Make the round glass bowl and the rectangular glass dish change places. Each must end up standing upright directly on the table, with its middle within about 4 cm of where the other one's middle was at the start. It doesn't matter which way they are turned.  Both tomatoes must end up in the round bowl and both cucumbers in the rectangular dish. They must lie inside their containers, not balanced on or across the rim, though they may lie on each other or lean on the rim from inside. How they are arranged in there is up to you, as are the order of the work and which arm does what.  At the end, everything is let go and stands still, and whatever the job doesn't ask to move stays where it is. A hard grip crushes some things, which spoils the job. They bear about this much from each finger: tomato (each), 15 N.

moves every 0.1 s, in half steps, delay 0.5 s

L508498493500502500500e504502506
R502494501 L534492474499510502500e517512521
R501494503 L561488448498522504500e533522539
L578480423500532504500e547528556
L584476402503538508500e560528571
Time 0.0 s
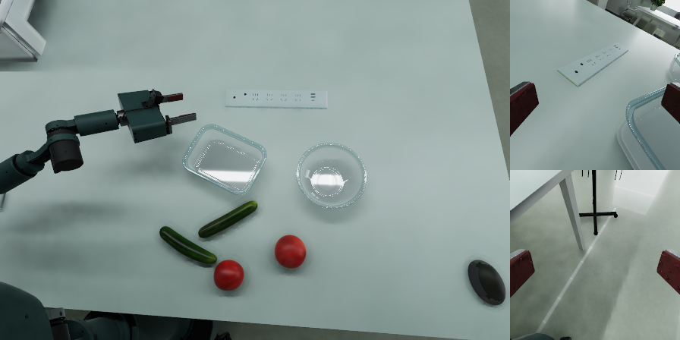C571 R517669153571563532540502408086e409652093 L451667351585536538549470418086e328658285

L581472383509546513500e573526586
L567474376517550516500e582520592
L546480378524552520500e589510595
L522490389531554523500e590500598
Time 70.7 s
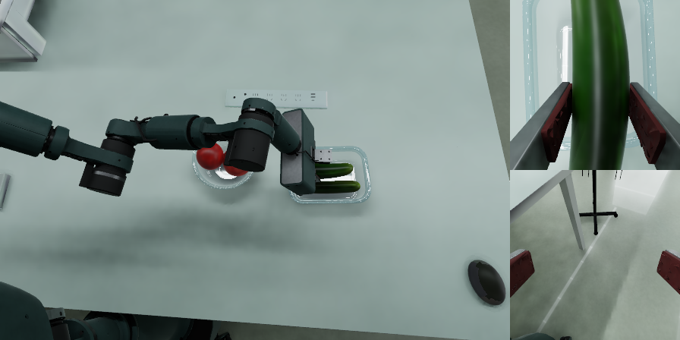C571 R517669154571562533540503408086e409652093 L530667305542590497495499400034e431629308

hold
hold
hold
hold
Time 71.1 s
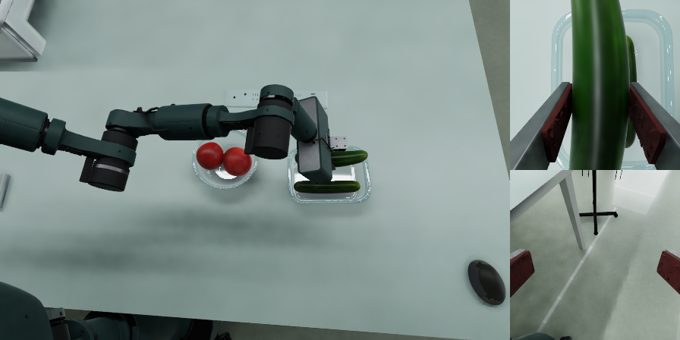C571 R517669154571562533540503408086e409652093 L537665310544590499498500400034e435622308

L500510500
L500520500
L500524500
L500526500
L500526500
L500524500
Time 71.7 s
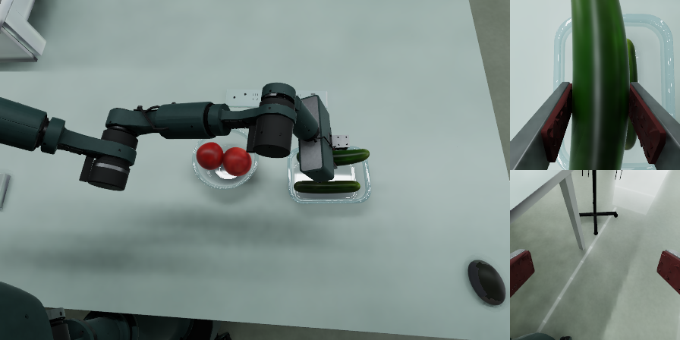C571 R517669154571562533540503408086e409652093 L538664310544590499498500400034e435621308

L502524501
L501526503
L499526502
L500526500
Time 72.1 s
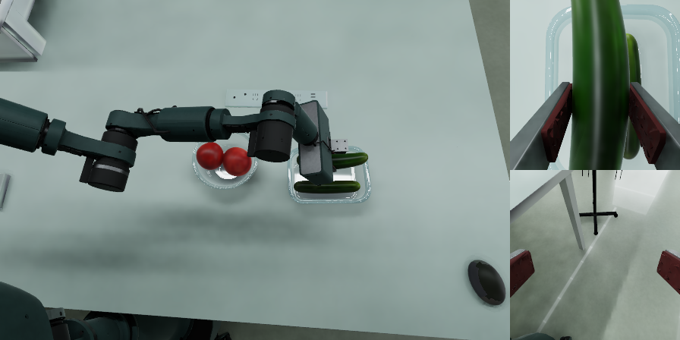C571 R517669154571562533540503408086e409652093 L538669310544590499498499400034e434622308

L500524500501502498490
L500524500
L500526500
L500524500
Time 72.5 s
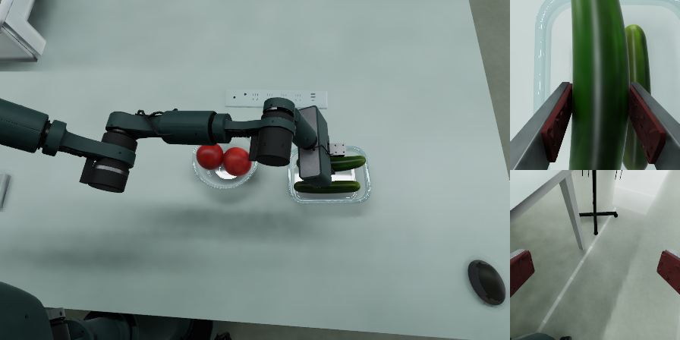C571 R517669154571562533540503408086e409652093 L538675310544590499498499400034e434624308

L499520502
L500516500
L500508500500500500514
L500502500500500500509
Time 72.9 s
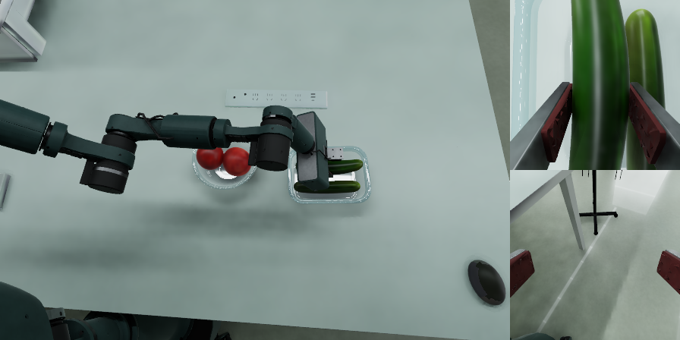C571 R517669154571562533540503408086e409652093 L538680310545589498497500400034e432625308

hold
hold
hold
hold
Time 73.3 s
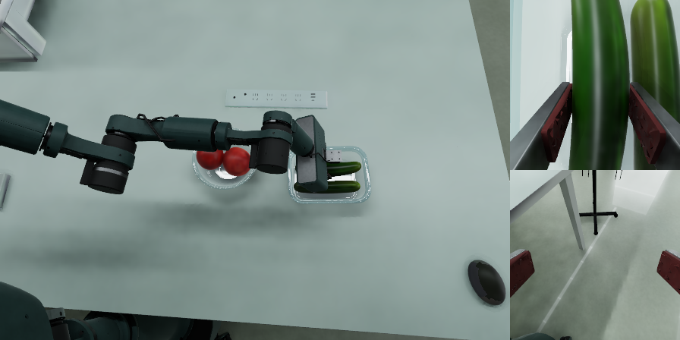C571 R517669154571562533540503408086e409652093 L538684310545589499497500400037e432626308

hold
L500490500
L500478500
L499474502
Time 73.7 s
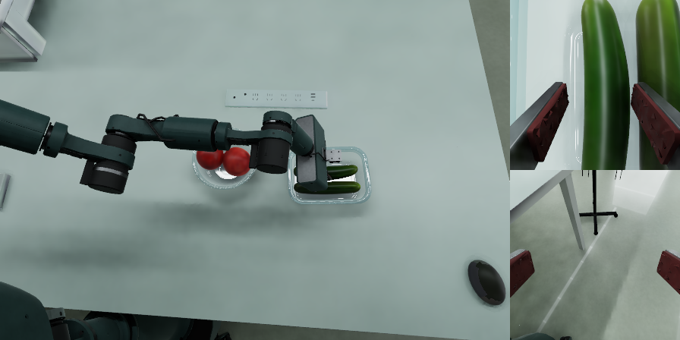C571 R517669154571562533540503408086e409652093 L538684310545589499497501400043e432626308

L499474502
L498474499
L498474499
L500474500
L500474500
L500472500500500500540
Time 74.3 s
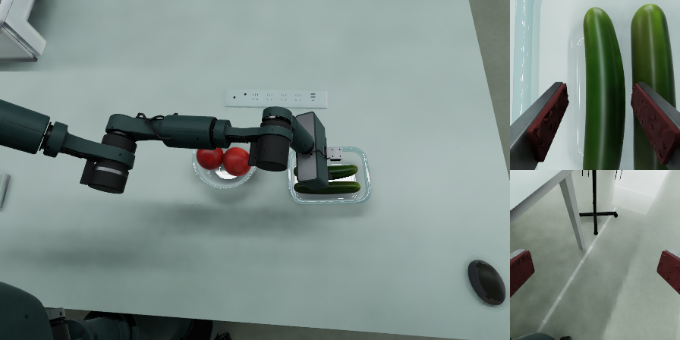C571 R517669154571562533540503408086e409652093 L538680310545589499497500400043e432626308

L500474500500500500540
L500484500500500500528
L500494500500500500510
hold
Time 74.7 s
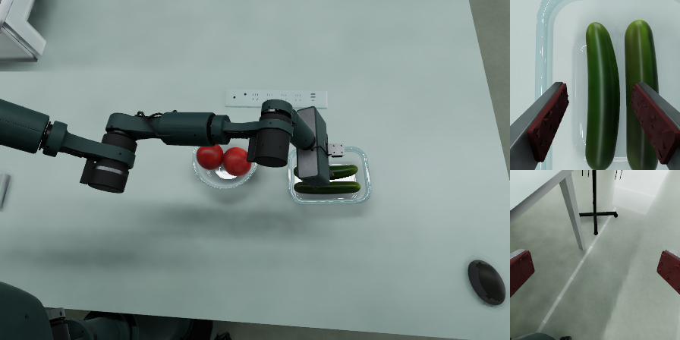C571 R517669154571562533540503408086e409652093 L538675310545589499497500400043e433625308

hold
hold
L496490500e500502500
L483462499e496506498
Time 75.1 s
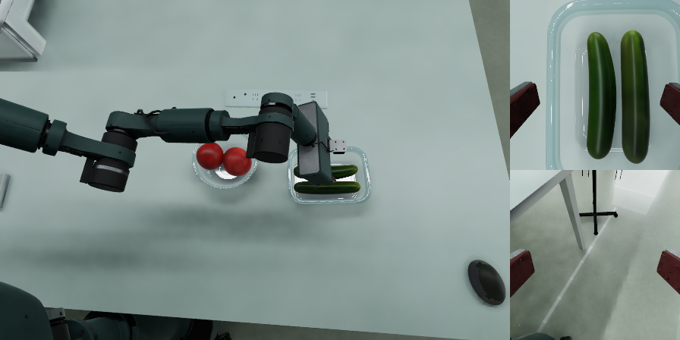C571 R517669154571562533540503408086e409652093 L538670310545589499497500400085e434623308

L466432498e495510496
L451418497e494514495
L444418499e492514494
L445432499e494512495
L462462501e495508498
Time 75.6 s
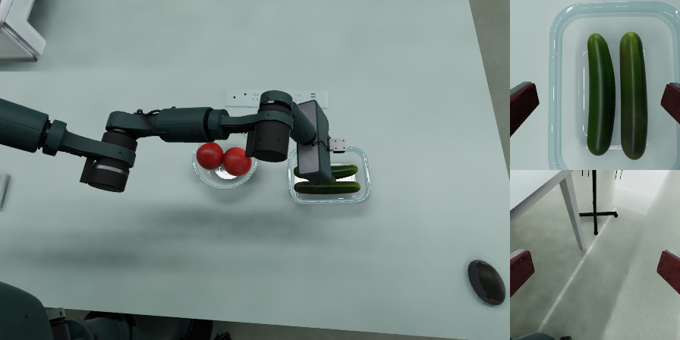C571 R517669154571562533540503408086e409652093 L537669310545589499497500400085e434623308

L484488502e498504499
hold
hold
hold
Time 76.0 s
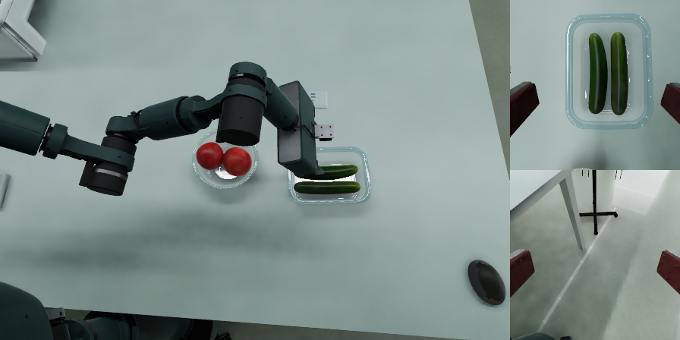C571 R517669154571562533540503408086e409652093 L528652310545589499497500400085e432626307

hold
hold
hold
hold
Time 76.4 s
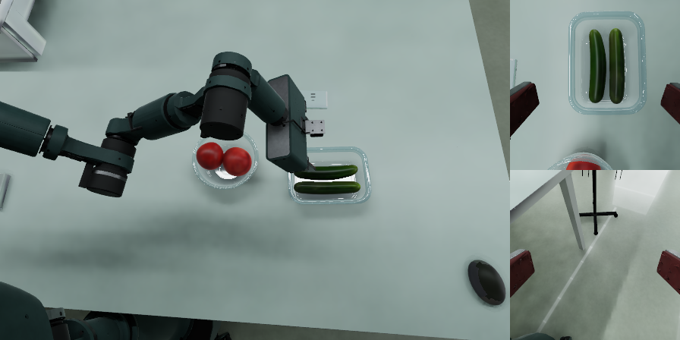C571 R517669154571562533540503408086e409652093 L523647310545589499497500400085e432627307

hold
hold
hold
hold
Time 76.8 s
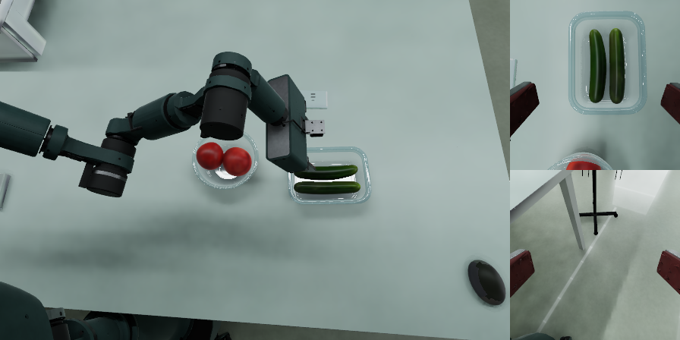C571 R517669154571562533540503408086e409652093 L523647310545589499497500400085e432627307

hold
hold
hold
hold
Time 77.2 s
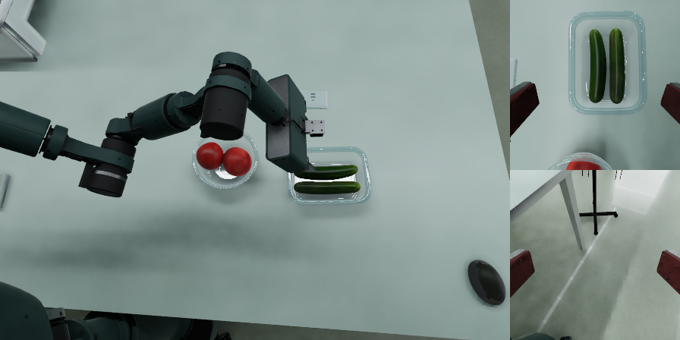C571 R517669154571562533540503408086e409652093 L523647310545589499497500400085e432627307

done
